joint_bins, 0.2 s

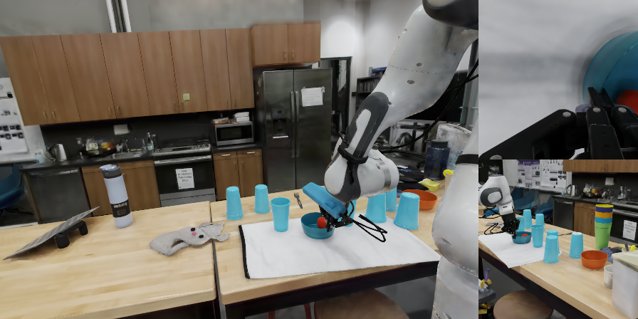R joints 22 -9 -27 -168 -7 176 81, 401 -10 49, 26 4 -96, 95 17 26, 3. Camera -204 439 494, 94 -24 -25, -27 -96 -9

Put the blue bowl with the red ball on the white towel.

128 129 128 128 128 130 128 0
